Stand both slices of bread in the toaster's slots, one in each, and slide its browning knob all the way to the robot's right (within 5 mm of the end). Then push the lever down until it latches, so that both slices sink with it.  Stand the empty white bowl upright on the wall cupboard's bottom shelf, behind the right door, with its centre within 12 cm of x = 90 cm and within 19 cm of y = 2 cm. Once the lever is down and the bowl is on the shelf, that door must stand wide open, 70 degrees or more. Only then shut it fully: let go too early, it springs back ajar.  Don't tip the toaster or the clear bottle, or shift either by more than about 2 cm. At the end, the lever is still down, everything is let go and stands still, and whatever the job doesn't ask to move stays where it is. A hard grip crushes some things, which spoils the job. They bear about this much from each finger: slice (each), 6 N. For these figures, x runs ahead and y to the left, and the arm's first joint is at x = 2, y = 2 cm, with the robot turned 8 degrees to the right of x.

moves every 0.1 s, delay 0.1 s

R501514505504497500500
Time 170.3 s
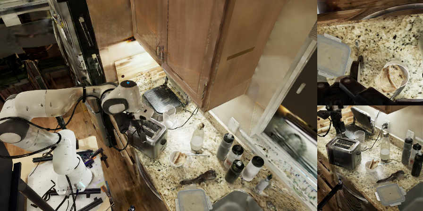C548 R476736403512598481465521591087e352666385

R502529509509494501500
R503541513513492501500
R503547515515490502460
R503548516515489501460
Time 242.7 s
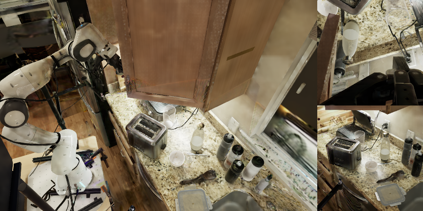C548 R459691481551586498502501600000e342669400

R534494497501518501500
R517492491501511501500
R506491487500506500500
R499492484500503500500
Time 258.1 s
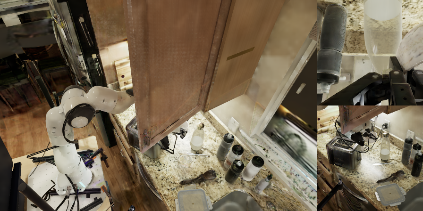C548 R540767441564570532454502589008e405670405

R441440532510501500492
R441441532510501499492
R442442531510501499492
R442442531510501499492
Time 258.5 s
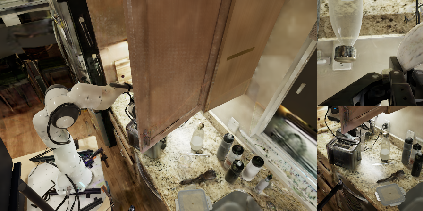C548 R528750454564566539453493588008e391664400

R443443531510502499492
R446443528510502499492
R450444524509503499492
R459445517507504501492
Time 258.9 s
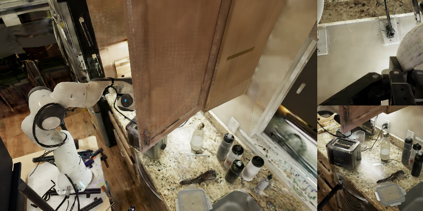C548 R514734468564561546452485586008e377662396

R466446511505505502492
R478447501502506504492
R487447494499508506492
R502446485496511508492
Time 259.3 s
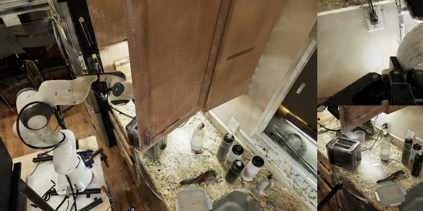C548 R506719474564560548454479587008e365663396

R513444479493513509492
R527444471490515510492
R536444465488516512492
R543444463487517513492
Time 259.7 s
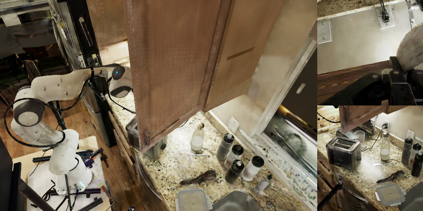C548 R509704468562569537465483592008e361664402

R549444464487517513492
R540459477492513509492
R529474489497509505492
R517488497500505503492
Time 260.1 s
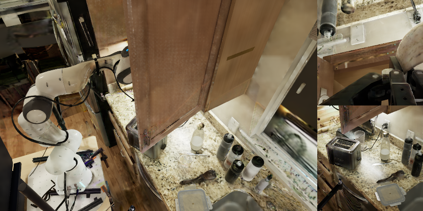C548 R519690458558579520478491597007e370663405

R508494501500504502492
R502495501499504501492
R500494500499504500492
R500494499499503500492
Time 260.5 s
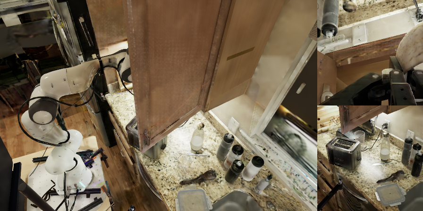C548 R522689458556581519480491598007e375663404

R500496498
R501499498
R501501498
hold
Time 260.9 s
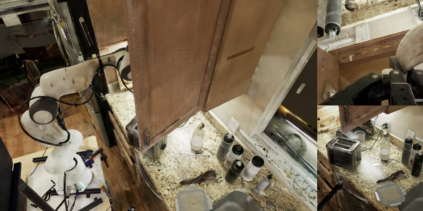C548 R522688457556581517483491598007e375663404

hold
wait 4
R513500508
R525501516
R532501520
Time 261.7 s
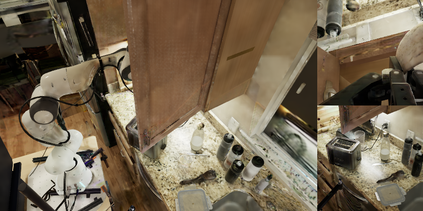C548 R523688458557581516483492598007e377663404

R540501524
R545500525
R542498524
R543498526503499501492
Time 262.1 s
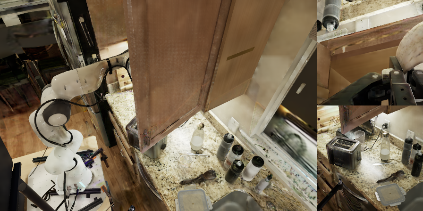C548 R533689463557581515483494598007e389664402

R543499529503499501492
R538499530503499501492
R539502534503498502492
R537503535503498502492
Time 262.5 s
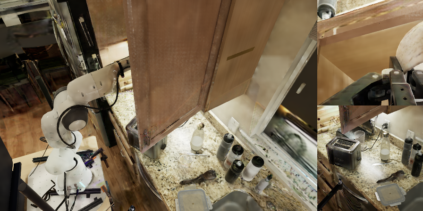C548 R545689467558580514484494599007e405669401

R533503532502498502492
R527509529502498502492
R521513525
R516514522
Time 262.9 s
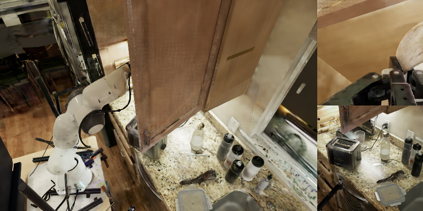C548 R554691472557581516484492598007e418676402

R510513519
R505511517
R501510515
R499509514
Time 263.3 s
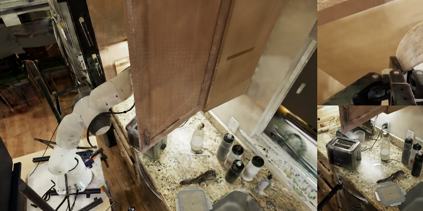C548 R558695474556581517484491598007e423679403

R499506514
R498507514
R498509513
R498509513
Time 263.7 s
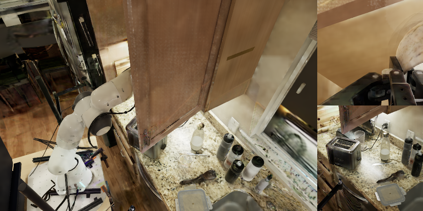C548 R559697474555582517484491598007e424680404

R498508513
R497506513500498497492
R497505513500498497492
R496505512
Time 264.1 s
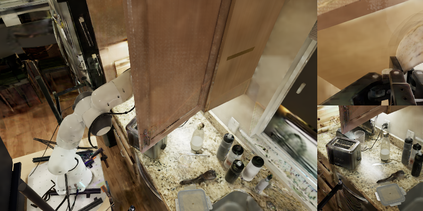C548 R559698475555581517484490598007e424680404

R495504509
R494504506
R494504504
R494504502
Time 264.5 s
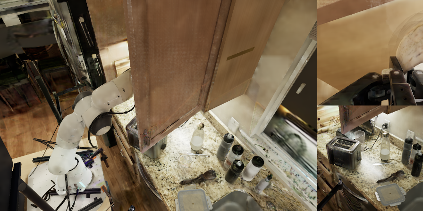C548 R559698477557580518483490598007e424680404

R495504500
R497505500
R498505500
R499505500
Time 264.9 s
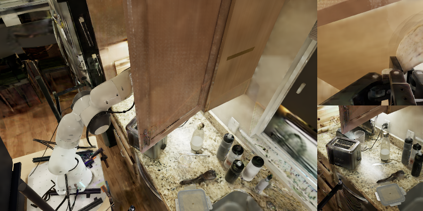C548 R558698477558580517483491598007e422679404

R499505500
R499505500
R499505500
R499504500499500502527
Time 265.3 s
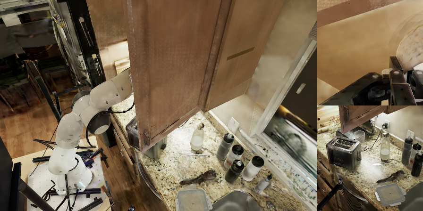C548 R558698477558580517483491598007e422679404

R499504500499500502527
R499504500499500502526
R500499501500500501518
R502495501501500500509
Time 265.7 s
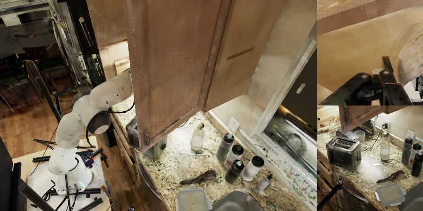C548 R558701477556581516483492598029e422679404

R502494500
R502494500
R502494501
R502496501
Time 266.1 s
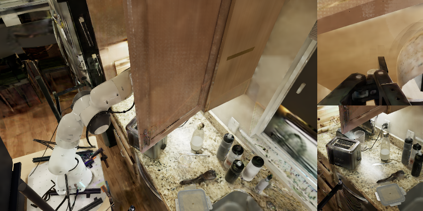C548 R558700477557581516483492598034e422679404

R501498501
R501500502
R501502502
R497487501
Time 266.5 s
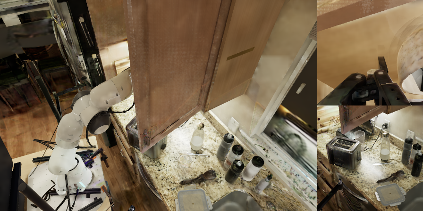C548 R558699477557581517484491598034e422679404

R492472499
R486461496
R482457494
R472466487
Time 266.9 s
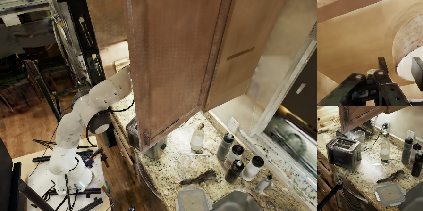C548 R557694477557581517484490598034e422679405

R463476482
R468488481497498499500
R463500475496499499500
R460509472495500499500
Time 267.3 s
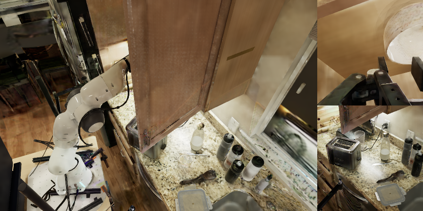C548 R548683475556581520483487598034e415674404

R460513471496500498500
R468513473495501498500
R471513473495501497500
R475513475495501497500
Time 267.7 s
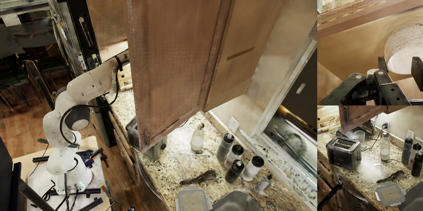C548 R540683472554581521482487597034e405669402

R478512475496501497500
R481511475496502497500
R485510477496502497500
R487509478497502496500
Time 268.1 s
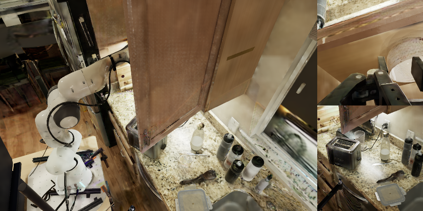C548 R533684469554582520482488598034e395665402

R489509480497501496500
R490509480497501497500
R490508480497501497500
R492507482497501497500
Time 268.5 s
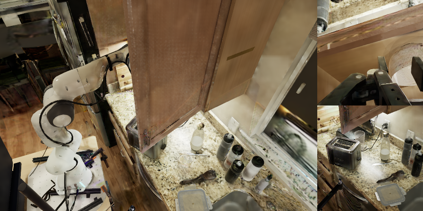C548 R529685468554582520482488598034e390664402

R494507483497501497500
R497507485497501497500
R499507486497501497500
R500506486498501497500
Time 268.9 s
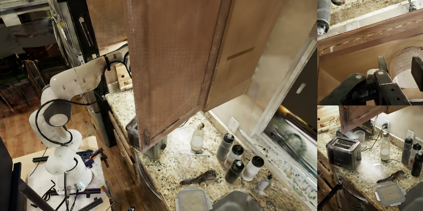C548 R527685467554582519482489598034e387664402

R501506486498501497500
R499506488498501497500
R498507492
R497506496
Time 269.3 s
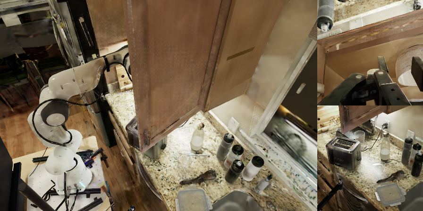C548 R528685464556581518482490598034e385664403

R498504499
hold
R501500501
R502499502
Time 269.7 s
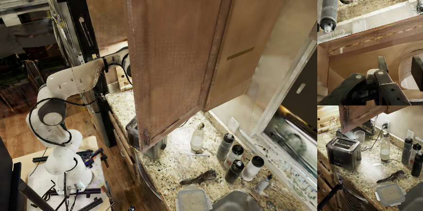C548 R527687463557580517483492598034e383663403

R502499502
R502499502
R502499502
R502499502
R502499502
R502499502
R502499502
R502499502
R502499502
R502499502
R501499502
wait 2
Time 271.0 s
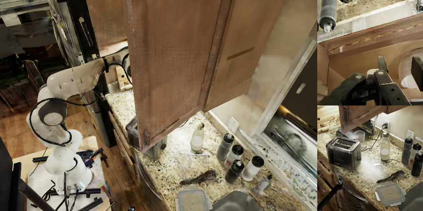C548 R528686463557580517483491598034e384663403

hold
hold
hold
hold
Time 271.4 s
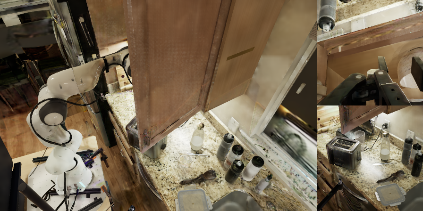C548 R528686463557580518483491598034e384663403

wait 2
R482503501501488502500
R465504503502477504500
R450506500502469505500
R440506495502466505500
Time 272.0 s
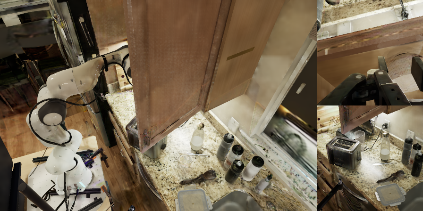C548 R524687467551581528468488594034e382663403

R435507492502466504465
R434509490502466503465
R437511483502469502467
R440513477502471501477
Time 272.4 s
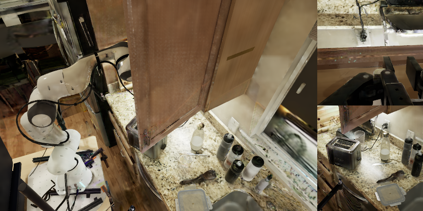C548 R507688467532582546437482575018e375663400

R444515466501476499486
R446516458501480498495
R449517445500485496500
R451518436500489494500
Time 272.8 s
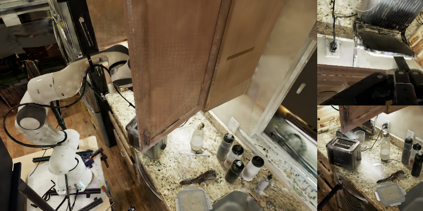C548 R493691459519582554419482555000e366663397

R453520425500494492500
R454521419500497490500
R454523416500499490500
R454525414499500489500
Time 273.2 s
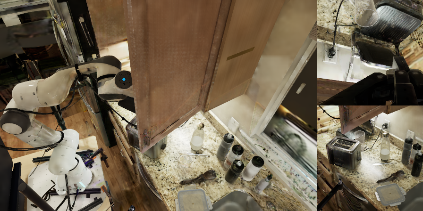C548 R483694439520582554413489548000e353665394

R454526412498500489500
R455527412497500489500
R456527412497500489500
R457528414497500489500
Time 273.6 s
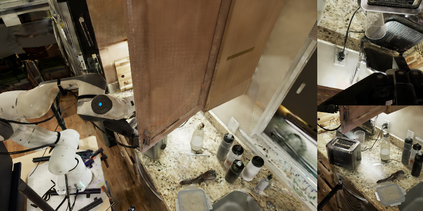C548 R472699413528580553411500546000e337671391

R458528416497500489500
R458527417498499490500
R465527422499499491500
R473526426499498493500
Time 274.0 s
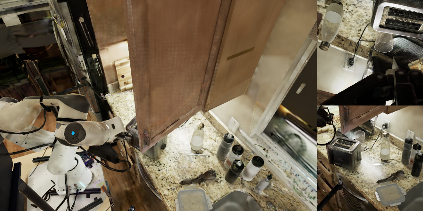C548 R462704387536578551412511546000e327677390

R493527436501497498500
R509527444503496502500
R534526454505494508500
R554525459506492513500
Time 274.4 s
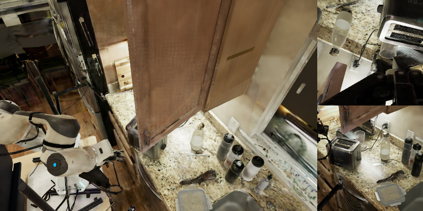C548 R458710368540574554412515544000e328678385

R569520468506490516500
R578515474506488517500
R577501487503484513500
R573489495501480509500
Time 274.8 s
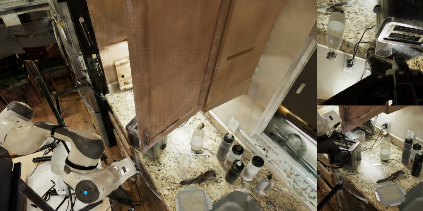C548 R474714360526573564407502536000e352668376

R565473508498476503500
R560463516496473499500
R542472510494480498500
R526486501494488499500
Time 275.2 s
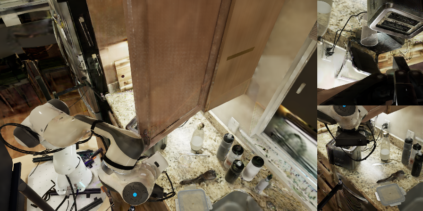C548 R492706365508571570401500512000e385664378

R511496492495496501500
R501497488
R497495488
R496495490
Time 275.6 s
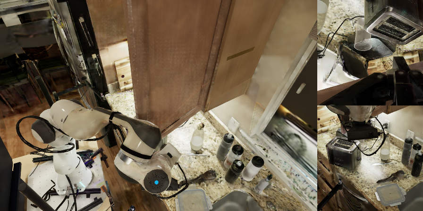C548 R497705366502575566400500503000e398666382

R497497494
hold
R501502502
R501502503
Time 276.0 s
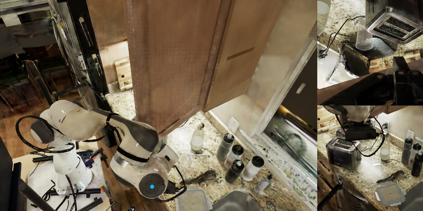C548 R496704363504575566400500505000e398666382

R501502503
R501502502
hold
hold
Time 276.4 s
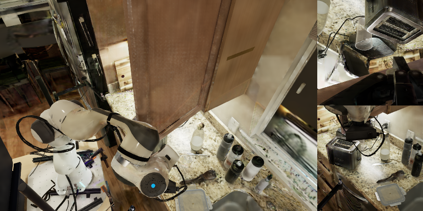C548 R497704364503575566400500505000e398666382

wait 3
R494500507
R488500513
R483500519501502500500
R478499523
R474497525
R471497526501502498500
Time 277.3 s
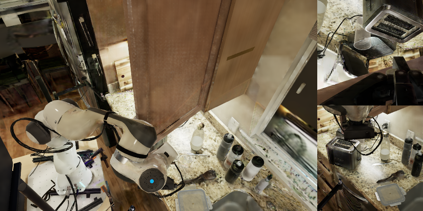C548 R494705368503575567400498506000e392665381

R470497528500503498500
R469499530500504498500
R466499537500505498500
R463499543501506499500
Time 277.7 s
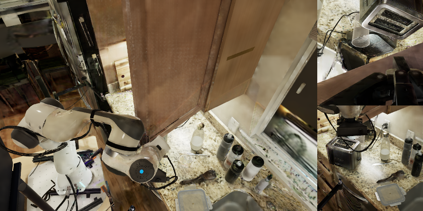C548 R489704375505574567400499509000e378664377

R460499553501508499500
R460499560501511498500
R462499568500513497500
R461499573500514497500
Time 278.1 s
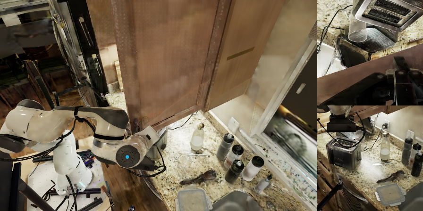C548 R480704389509573567401497515000e360665375

R463499577499515497500
R466500579500516497500
R474500580500516497500
R480501580501517497500
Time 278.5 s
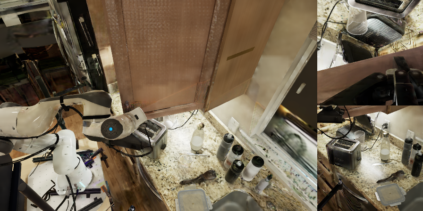C548 R472704413517574565404498527000e342670376

R488501579501517497500
R494502578501517498500
R502503576500517498500
R508503576500517498500
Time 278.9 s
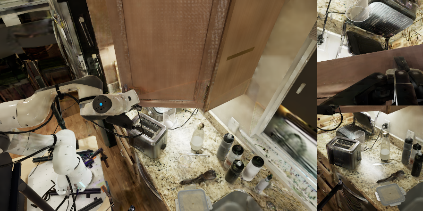C548 R469703439527573563409498541000e334674379

R516503575500517498500
R523503576500516499500
R532503575500515499500
R539501575500515499500
